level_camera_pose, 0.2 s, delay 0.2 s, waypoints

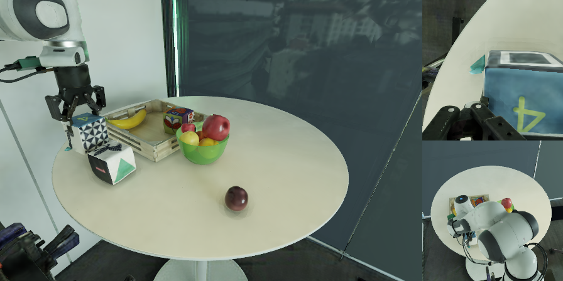R -338 285 568, 0 100 -4, 50 3 87, 71. Camera 387, 2 49 87, 100 -3 0
R415571392500600496550503587071

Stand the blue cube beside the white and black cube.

R414575390500600500552500586031
